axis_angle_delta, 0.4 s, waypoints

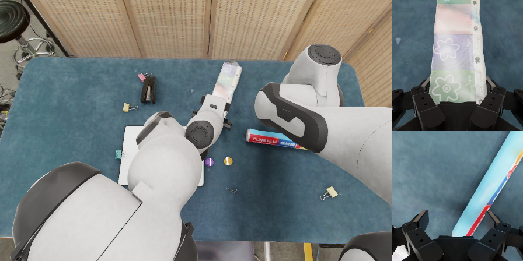R 613 -235 102, 0 0 -100, -90 -44 0, 85. L 619 -30 29, 53 -11 -84, -21 -98 0, 69. Camera 249 -9 839, 36 5 -93, 13 -99 0

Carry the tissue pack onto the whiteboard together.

right position: 7.4 9.6 -0.8; rotation: 0.00 0.01 1.00 25.9
left position: 0.0 0.0 0.0; rotation: -0.72 -0.64 -0.27 0.1; gripper: 2.8
